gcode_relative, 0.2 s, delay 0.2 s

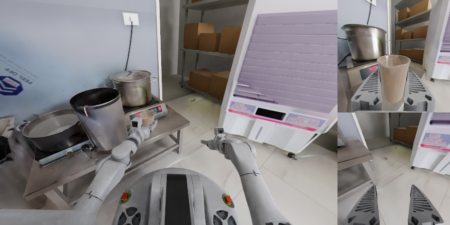R 501 -250 -24, 76 -3 -65, -2 -100 2, 118. L 520 177 140, 98 -15 -16, -15 -99 0, 97. Base. Camera -127 27 615, 84 2 -54, 3 -100 0

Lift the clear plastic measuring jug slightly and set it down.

T1 G91 G1 X0.0 Y0.0 Z0.0 A0.0 B0.0 C0.0 S119.0
T2 G91 G1 X-0.5 Y0.1 Z-19.9 A0.0 B0.5 C-0.1 S59.0
